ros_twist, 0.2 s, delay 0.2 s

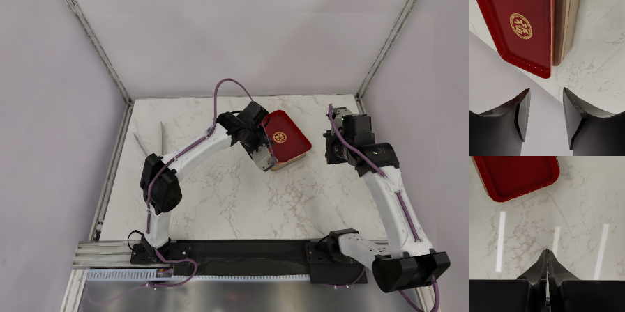R 266 -267 251, 66 10 -75, 14 -99 0, 0. L 368 -44 200, 28 -42 -86, -39 77 -50, 38. Camera -164 13 974, 51 3 -86, 0 -100 -3

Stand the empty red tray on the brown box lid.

right_twist: {linear: {x: 0.000, y: 0.000, z: 0.000}, angular: {x: 0.00, y: 0.00, z: 0.00}}
right_gripper: {position: 0.000}
left_twist: {linear: {x: 0.000, y: 0.000, z: 0.000}, angular: {x: 0.00, y: 0.00, z: 0.02}}
left_gripper: {position: 0.040}
